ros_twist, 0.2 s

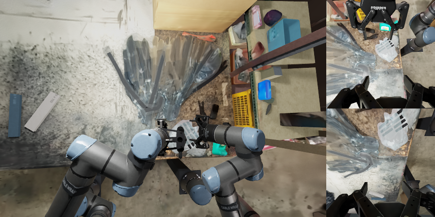R 401 -228 413, 6 43 -90, -100 1 -6, 88. L 382 -97 460, -2 -32 -95, -100 2 1, 87. Camera 450 22 1197, 7 -15 -99, -1 -99 15

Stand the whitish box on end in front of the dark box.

right_twist: {linear: {x: -0.016, y: 0.018, z: 0.007}, angular: {x: 0.05, y: 0.04, z: -0.01}}
right_gripper: {position: 0.088}
left_twist: {linear: {x: 0.000, y: 0.000, z: 0.000}, angular: {x: 0.00, y: 0.00, z: 0.00}}
left_gripper: {position: 0.088}
